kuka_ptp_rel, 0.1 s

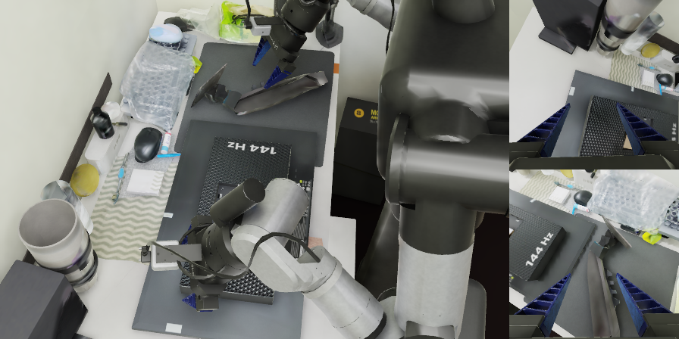R joints -5 -31 -14 -117 -52 87 -118, 373 -280 121, 47 36 -81, 59 -81 -2, 87. L joints 3 22 7 -141 19 95 50, 341 286 151, 58 3 -82, 39 -89 24, 92. Camera 101 636 993, 18 -58 -80, -95 -30 0

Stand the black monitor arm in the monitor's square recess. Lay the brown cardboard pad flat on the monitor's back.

R: PTP_REL {A1 0.21, A2 -0.38, A3 -0.07, A4 0.65, A5 -0.21, A6 0.10, A7 -0.50}
R: GRIP(86.4)
L: PTP_REL {A1 -0.63, A2 1.85, A3 -1.48, A4 0.32, A5 0.52, A6 0.34, A7 -3.37}
L: GRIP(91.9)
